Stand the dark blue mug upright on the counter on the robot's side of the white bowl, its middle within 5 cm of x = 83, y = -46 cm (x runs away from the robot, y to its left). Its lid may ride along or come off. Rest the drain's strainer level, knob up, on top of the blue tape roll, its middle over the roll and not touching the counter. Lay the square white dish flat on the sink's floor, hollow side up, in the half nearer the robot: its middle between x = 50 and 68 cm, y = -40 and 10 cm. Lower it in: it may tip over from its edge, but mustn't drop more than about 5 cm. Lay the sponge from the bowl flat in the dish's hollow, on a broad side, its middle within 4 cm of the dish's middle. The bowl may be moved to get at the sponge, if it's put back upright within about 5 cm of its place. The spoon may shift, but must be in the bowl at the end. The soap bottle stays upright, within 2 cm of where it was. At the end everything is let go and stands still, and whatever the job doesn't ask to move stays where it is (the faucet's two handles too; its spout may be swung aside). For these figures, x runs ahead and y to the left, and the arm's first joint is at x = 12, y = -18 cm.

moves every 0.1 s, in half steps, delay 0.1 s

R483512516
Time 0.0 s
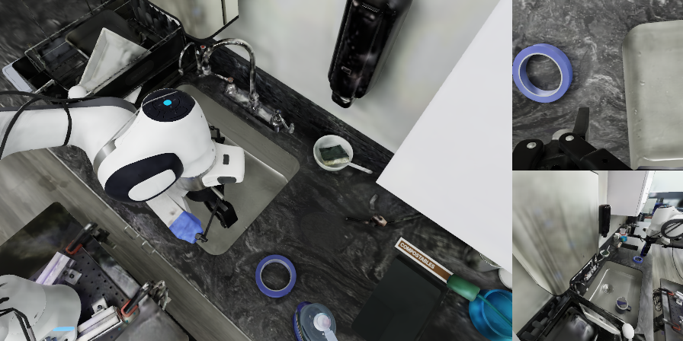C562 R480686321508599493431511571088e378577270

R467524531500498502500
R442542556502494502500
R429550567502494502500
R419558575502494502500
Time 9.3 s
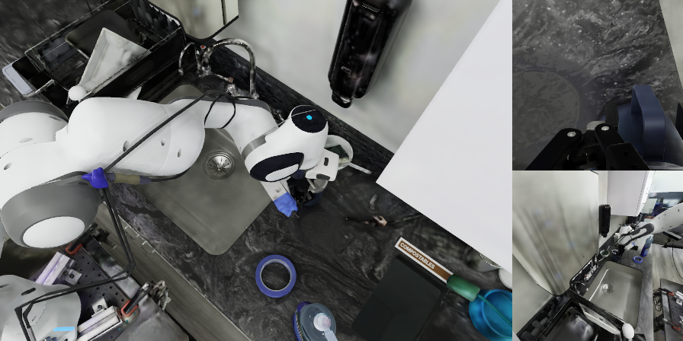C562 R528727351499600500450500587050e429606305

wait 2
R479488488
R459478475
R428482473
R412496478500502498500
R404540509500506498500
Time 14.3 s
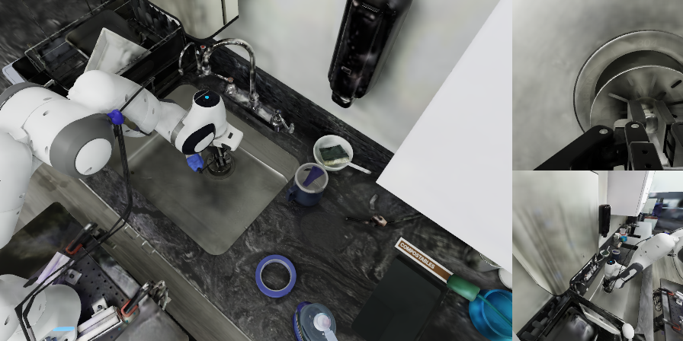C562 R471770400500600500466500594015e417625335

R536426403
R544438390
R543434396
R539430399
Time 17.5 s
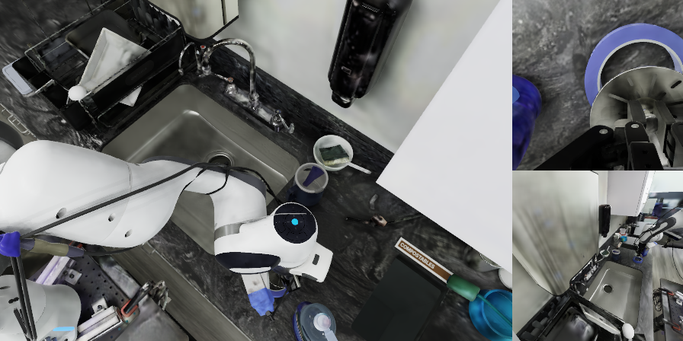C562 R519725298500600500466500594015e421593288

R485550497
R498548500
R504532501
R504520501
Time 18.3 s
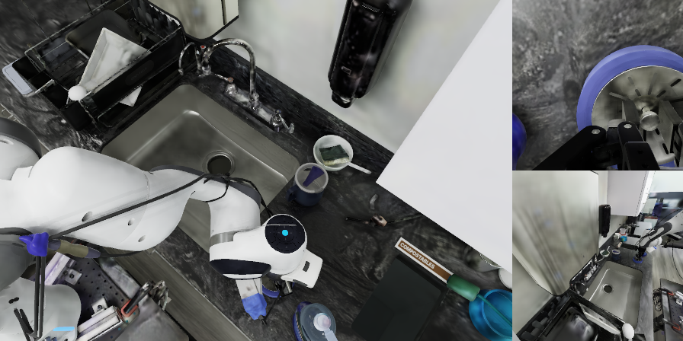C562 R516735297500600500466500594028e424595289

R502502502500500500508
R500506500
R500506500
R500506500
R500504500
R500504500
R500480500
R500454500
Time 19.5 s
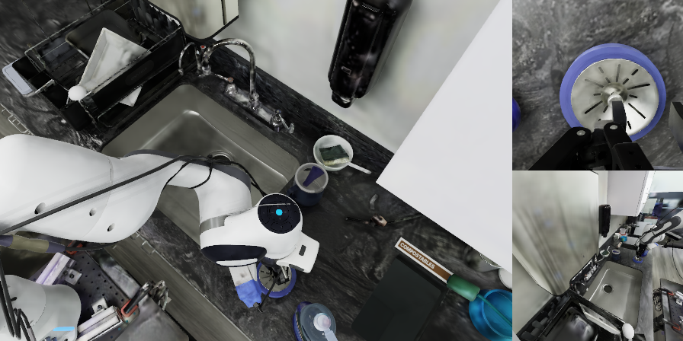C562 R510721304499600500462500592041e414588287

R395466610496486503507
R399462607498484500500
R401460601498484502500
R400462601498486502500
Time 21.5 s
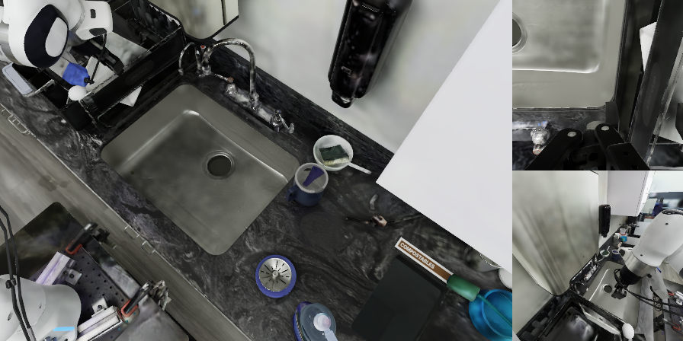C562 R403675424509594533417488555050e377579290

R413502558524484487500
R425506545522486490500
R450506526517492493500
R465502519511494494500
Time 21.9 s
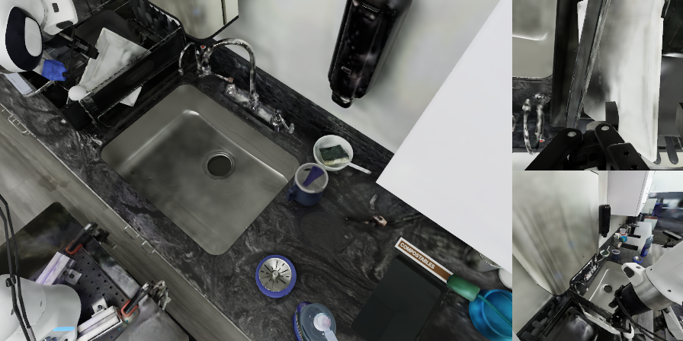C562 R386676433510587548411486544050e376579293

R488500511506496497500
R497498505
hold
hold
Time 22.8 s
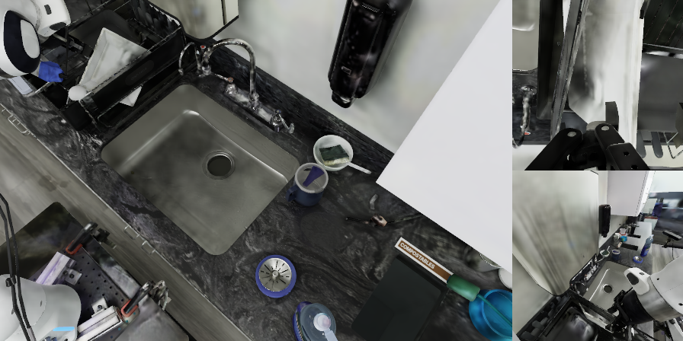C562 R385676435511586550410487542050e376580295

hold
R505514515500502500490
R510526529500502500490
R515542546500500500493
R516546550
R510544541
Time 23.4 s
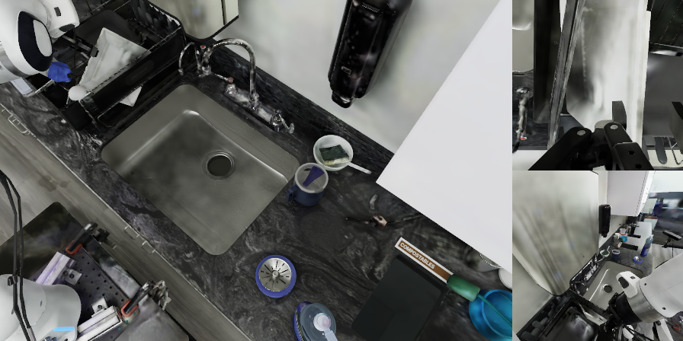C562 R387682440511586550410487542040e380582301

R505542534
R504530522
R505522517
R504508509500500500460
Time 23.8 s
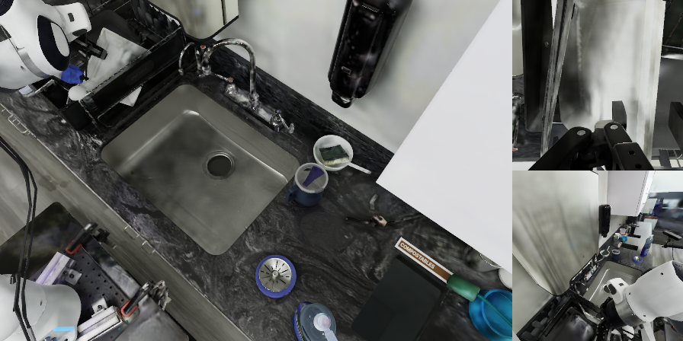C562 R388690446511586550410487542040e383586310

R499504506500500502460
R499500504500500502463
R500502502500500500472
R500502502500500500481
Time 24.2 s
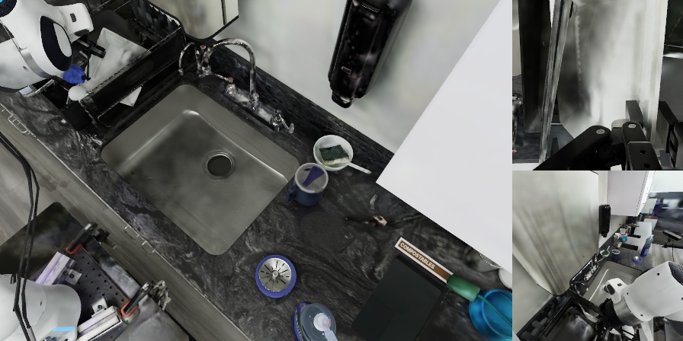C562 R388690447510586550410486542010e384586311

R500502502500500500490
R500502502500500500492
R500502502500500500492
R495482507500500500492
R492464512
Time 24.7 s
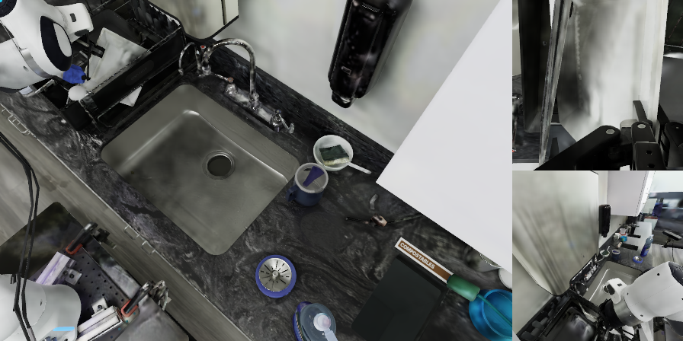C562 R388690447510586550410486542008e384586311

R487442517
R485432517
R491428506505500505492
R500424500508500509492
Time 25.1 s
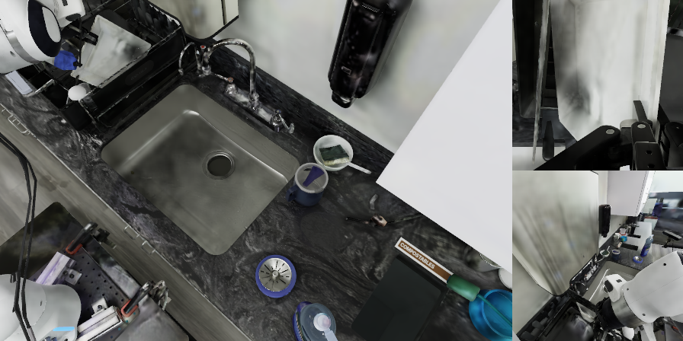C562 R386680450510586550411485543008e382585308

R503414483510500510492
R499410474511500512492
R483408454511498512492
R474408442511498512492
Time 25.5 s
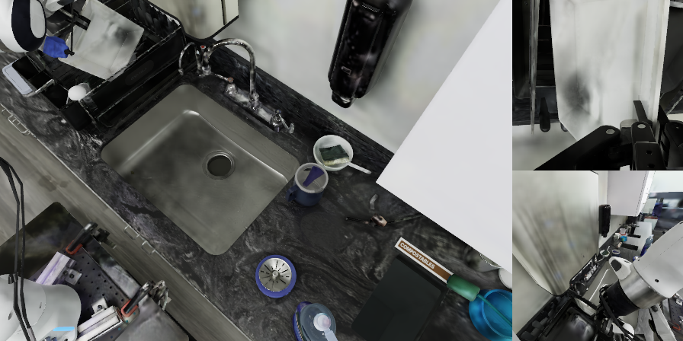C562 R386661446502582557413473541008e377580295

R474406432508498509492
R487404431505500505492
R524438424493502495492
R551472415483502487492
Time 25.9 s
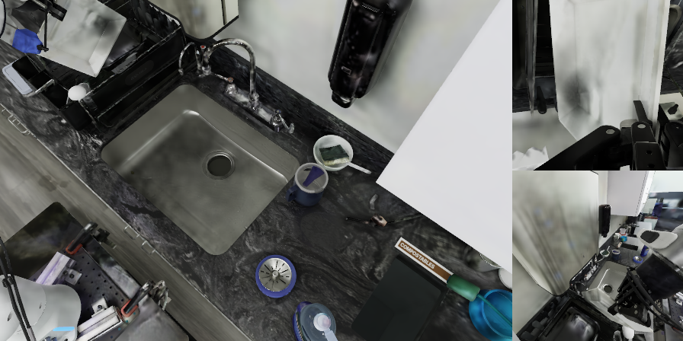C562 R384643431500581559414470541008e368577279

R578512407474506481492
R584524408473506477492
R585544412471508477492
R584552418471510477492
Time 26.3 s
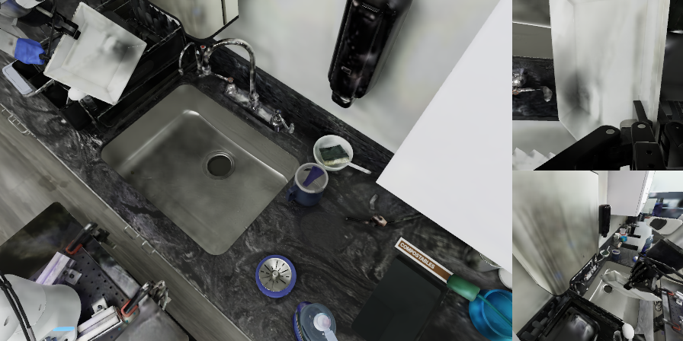C562 R399648414513590543413490548008e364577272

R580568429469512477492
R576576438470512479492
R568590454470512481492
R570596462470512481492
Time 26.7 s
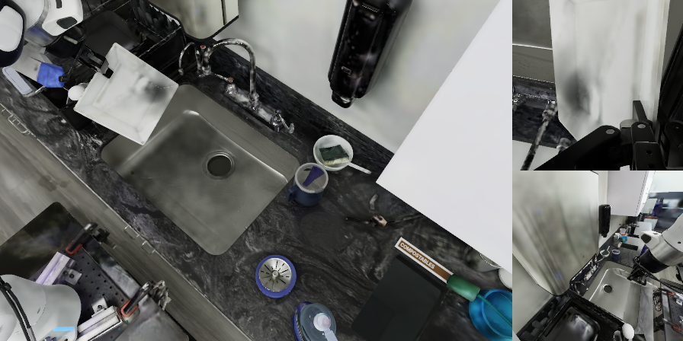C562 R418668398531594516418518554008e366578276

R565600469472512481492
R565600469472514483492
R567598469470514483492
R567596469470512481492
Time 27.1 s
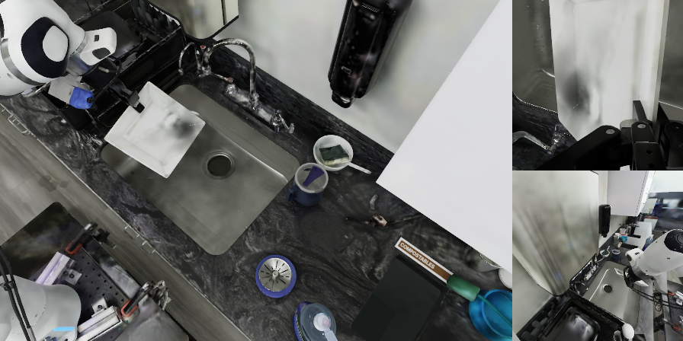C562 R431691389542590491427539555008e378579291

R565596469470512481492
R565598467470512481492
R565598469472512483492
R562600474476510482492
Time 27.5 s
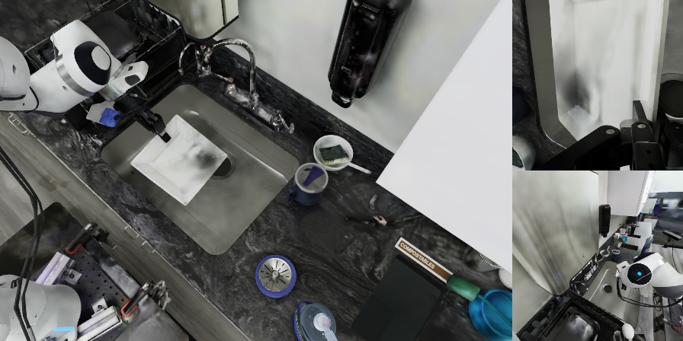C562 R443711382549582471436557551008e394586305

R551596478481508485492
R543592481484506489492
R538586484488504492492
R536584485490504492492
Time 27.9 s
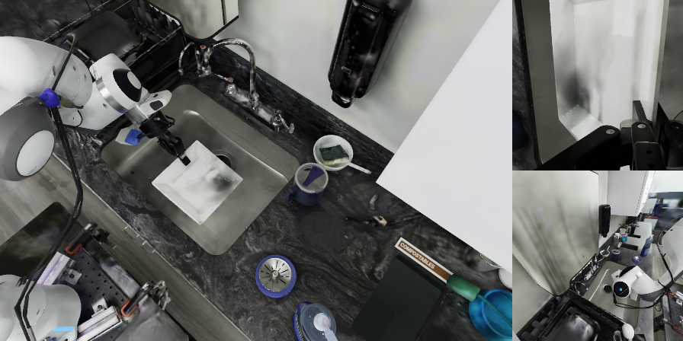C562 R454736376553573456444569546008e408602322

R528586488495502495492
R527588491
R523576493
R519562494
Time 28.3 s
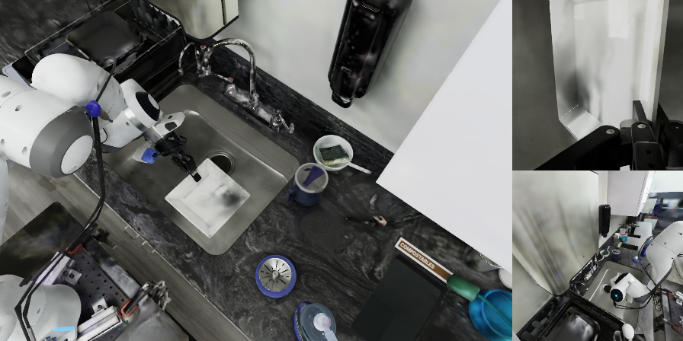C562 R459756373553571454445570545008e414614330

R512538500
R510524500
R508504500
R504496501
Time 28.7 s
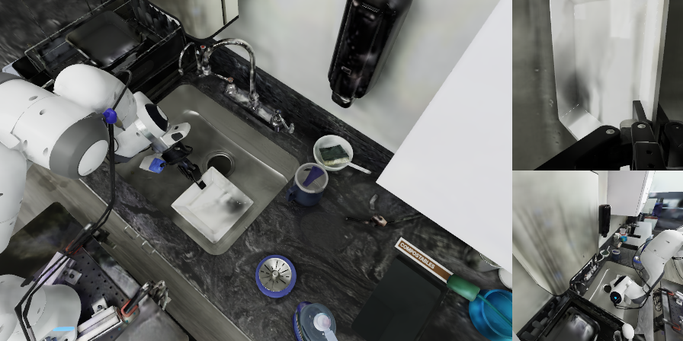C562 R460764373554571454445570545008e416620332

R502490502
R502490500
R504490499
R504490499
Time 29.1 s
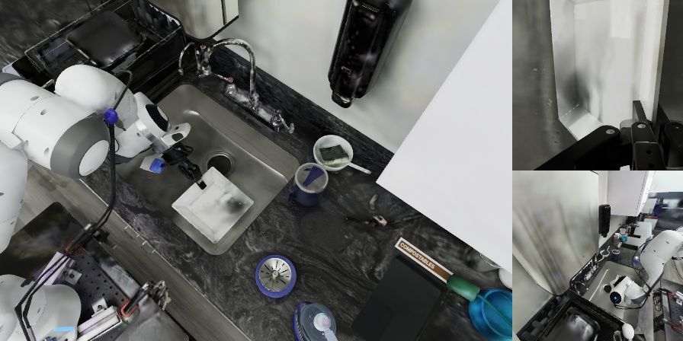C562 R460764373554571455445570545008e416620333

R502492498
R500496498
hold
hold
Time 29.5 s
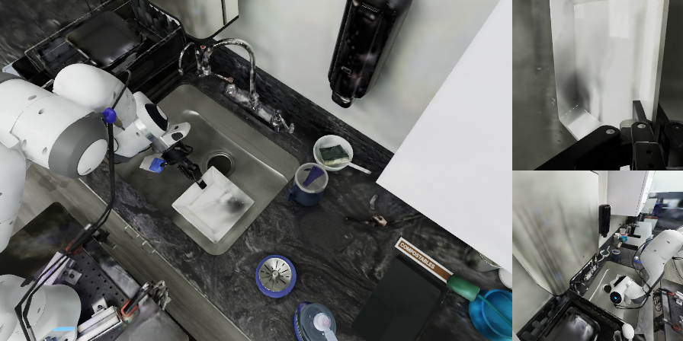C562 R460763373554570454446571545008e416620333

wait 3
R500510500
R500520500
R500524502
R501522504
R503510504500500498522
R500508502500500498522
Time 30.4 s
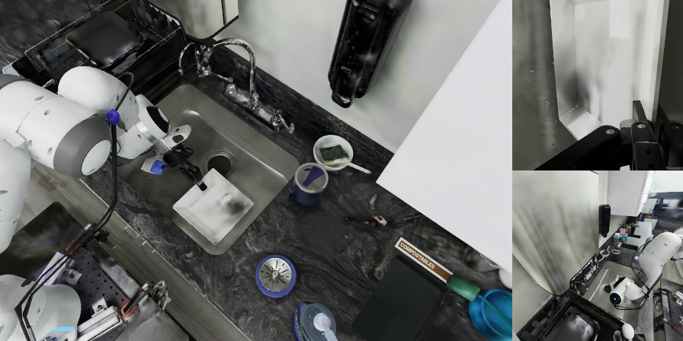C562 R460766373554570454446571545008e416622334

R500510502500500500521
R498518502500500502513
R500518502
R497516505
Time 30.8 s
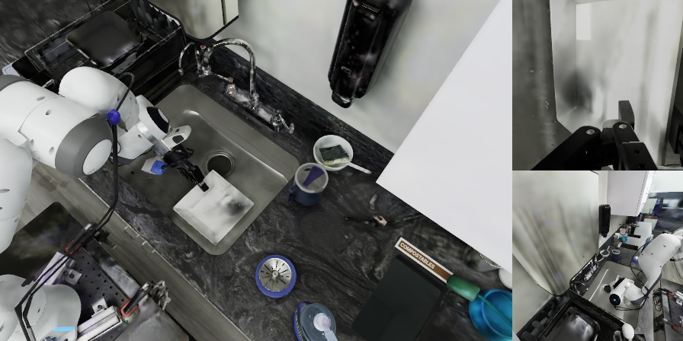C562 R460768373555569453446572544030e416624335

R498510502
R498508502
R500508502
R500508502
R500506502
R498506500
R500506500
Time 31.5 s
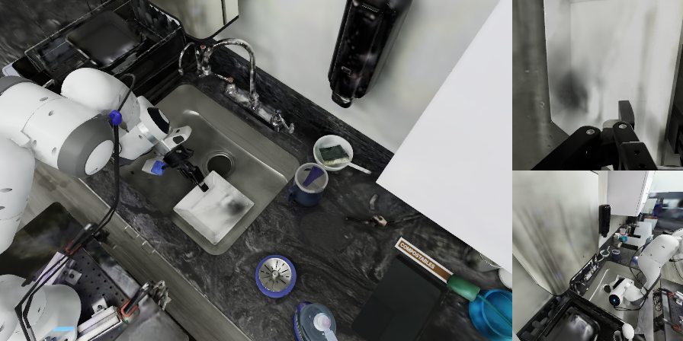C562 R460769373554570453446572544030e416625335

hold
hold
hold
hold
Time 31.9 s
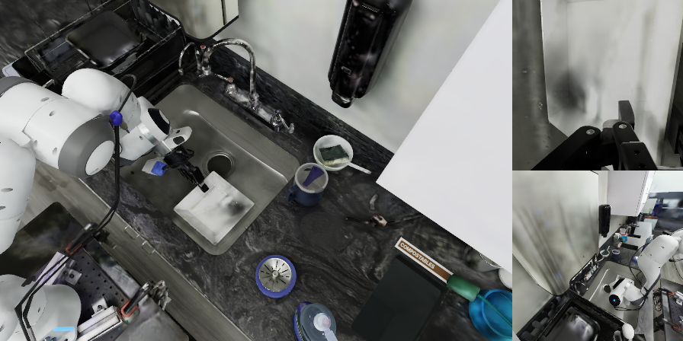C562 R460769373554570453446572544030e416625336

R489496508
R481492516
R474484521
R475480519500502500500
R477464519505500507500
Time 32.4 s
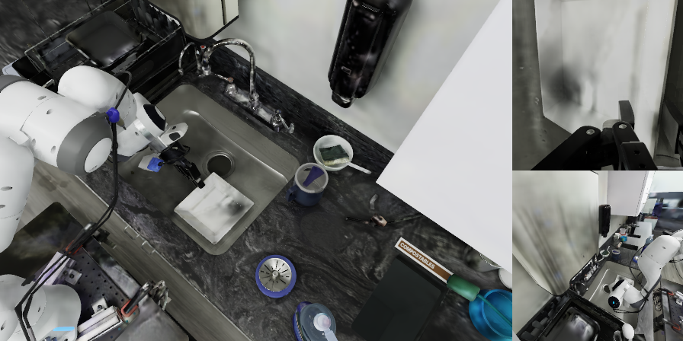C562 R456768377554570454446571545030e415624335

R477454519509500515500
R499430506514498522500
R520418498519496525500
R568428493516484519492
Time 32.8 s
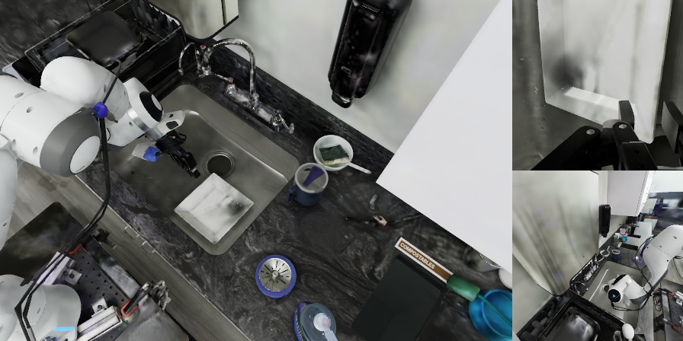C562 R456753381545581463437559551030e415613328

R601446495508474511492
R616466502503470506494
R617462506503468506500
R622452507505468503500
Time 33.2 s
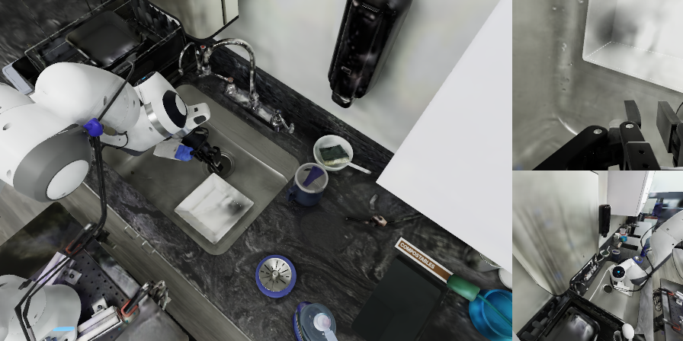C562 R480743381547585476424553538021e420605316

R621452505505468503500
R615454506505468503500
R614450508505468505500
R614442508503468506500
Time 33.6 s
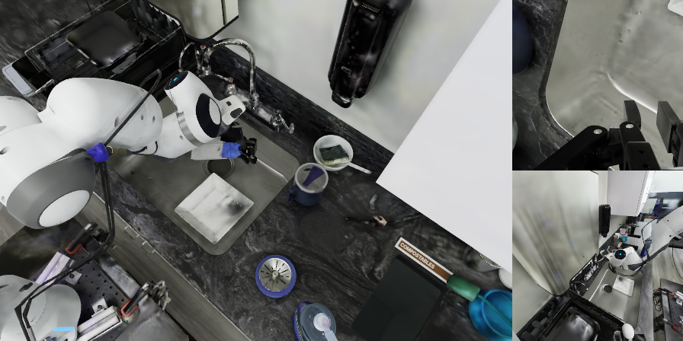C562 R503733382549586489417551523021e425605309

R612440509503468506500
R604444512505472505500
R598450511505474505500
R583476510503480504500
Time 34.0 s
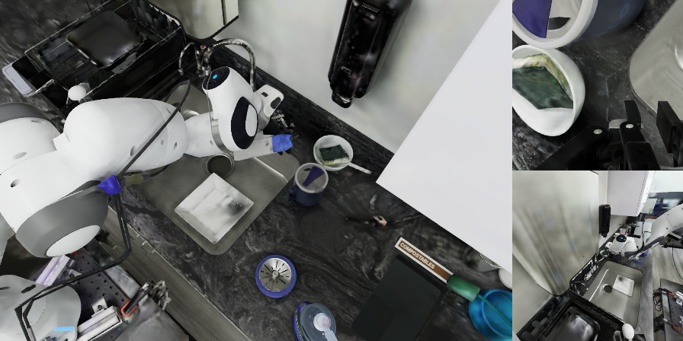C562 R527720383548587503413548505021e432607302

R571498509501490504500
R547516509
R534512508
R513506502
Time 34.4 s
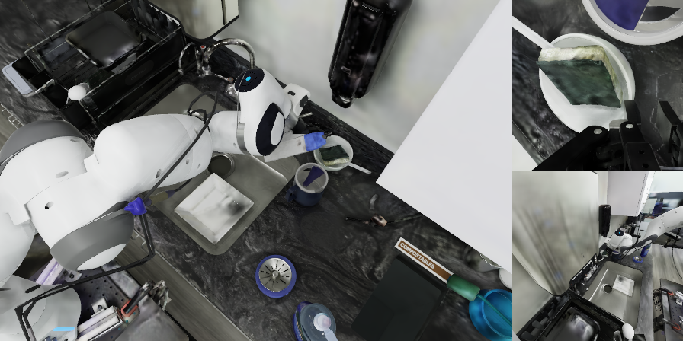C562 R542719384547588507412547499021e438615300

hold
hold
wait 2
R508516509506504499500
R518532517512508500500
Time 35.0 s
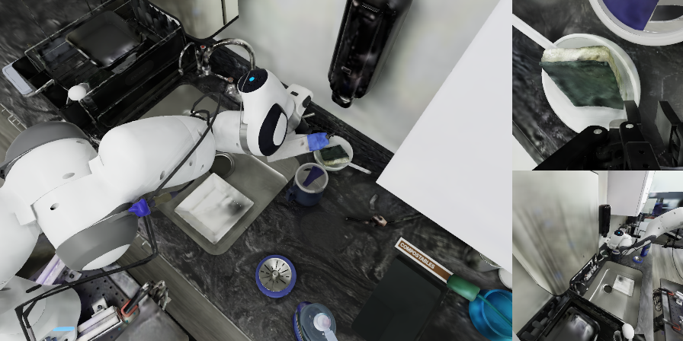C562 R542720384546588507411547500021e439617301

R526546519510506498500
R527544511
R520526508
R513518506
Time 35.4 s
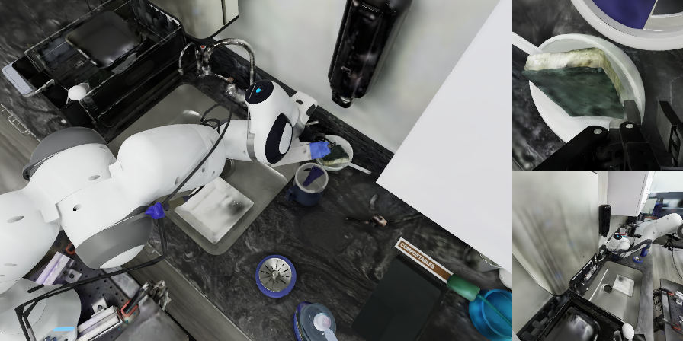C562 R546729387547588509412547505021e442624303

R509510502500500500478
R504504501500500500478
R502498502502500500481
R500500502500500500490
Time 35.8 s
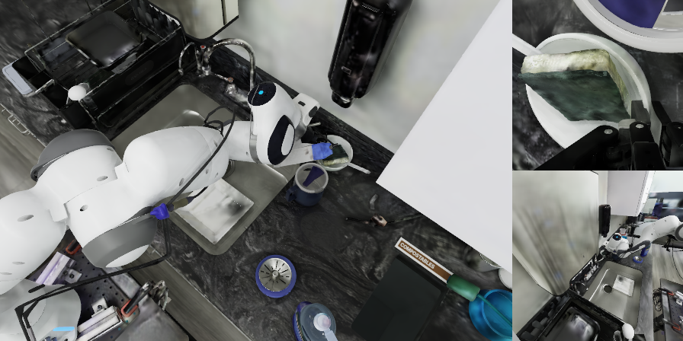C562 R547730387547588509412547505008e443626304

R500498502500500500494
R502498502500500500494
R496480501500500500494
R490462502
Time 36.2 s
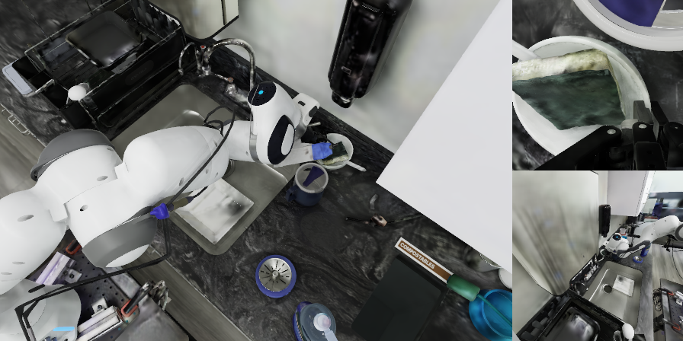C562 R547730387547588510412547505006e443625304

R470442502500496500494
R452438503500494502494
R444440497498492502494
R449438492498488502493
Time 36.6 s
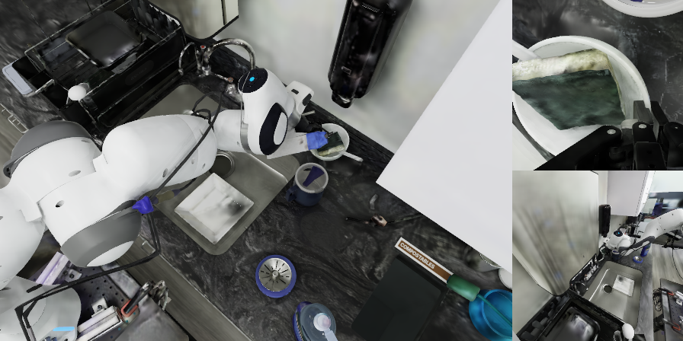C562 R541718388547588511412547503006e439616301

R452430473499482504493
R451422457499476506493
R443426446497470507493
R430436446498464509493
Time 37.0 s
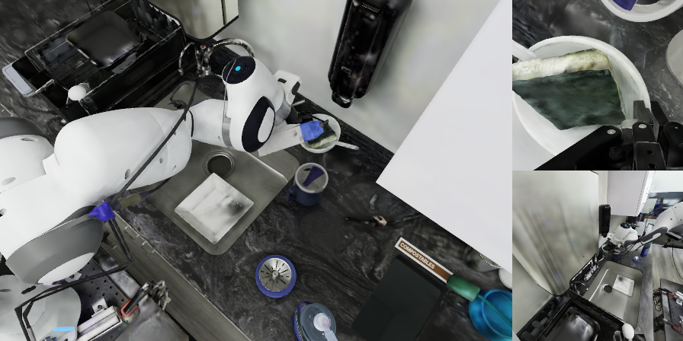C562 R530701381541589517411544485006e430601291

R404486466498460511493
R389526477498458509493
R377566495500460508493
R380572499500462508493
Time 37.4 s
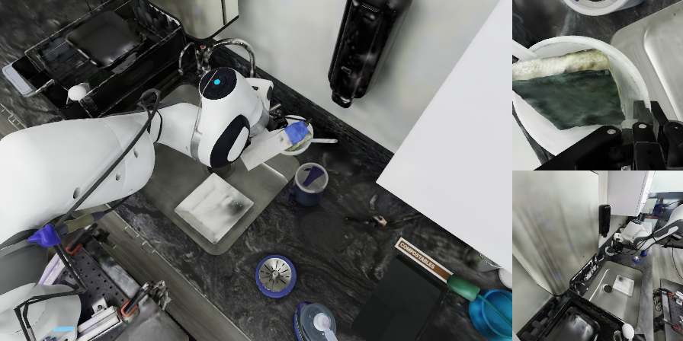C562 R511703376530592524416538461006e423593282

R384572498497462507493
R384572500497464507493
R387574506499466506493
R390578509499468506493
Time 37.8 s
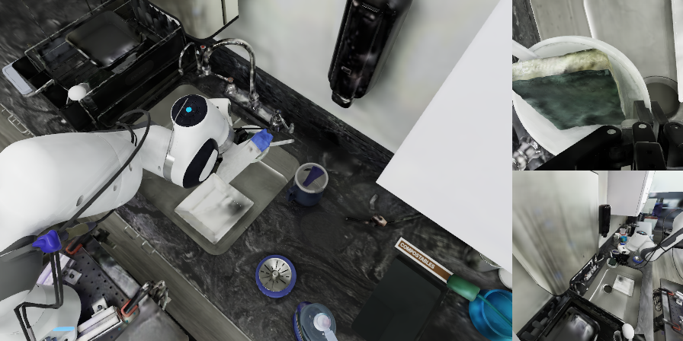C562 R482721377516594529431531435006e423593281

R403574515501476504493
R414570521500482502493
R422568527500488502493
R422572529498490502493
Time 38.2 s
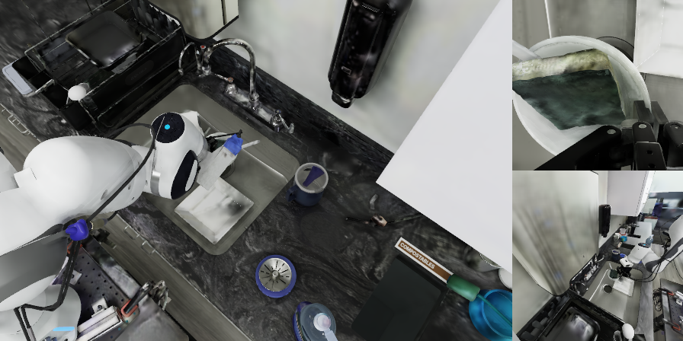C562 R464734380509595530440529425006e426596287

R425574533500492500493
R427574535500494500493
R431570534502494500493
R437566533500496500493
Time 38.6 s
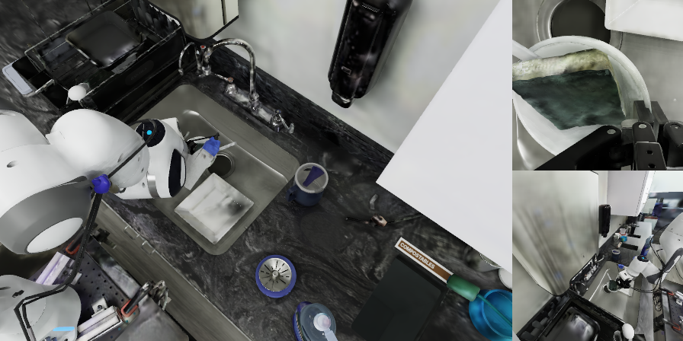C562 R447750386505595529445527421006e425602304

R452554526502496500493
R459544522
R482532510
R491528504e490520531
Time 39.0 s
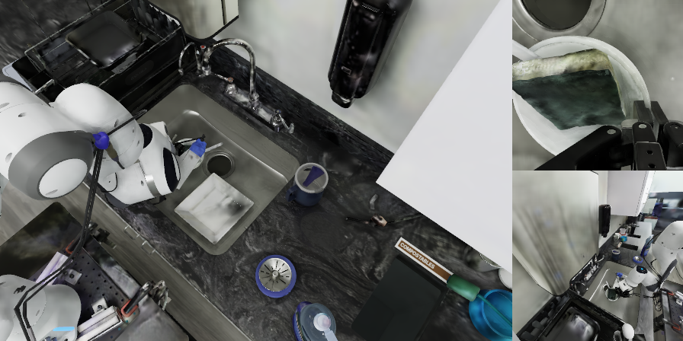C562 R436762391505595530447528420006e418609322

R500524502e501520518
R500524500e503520516
R498514498
hold
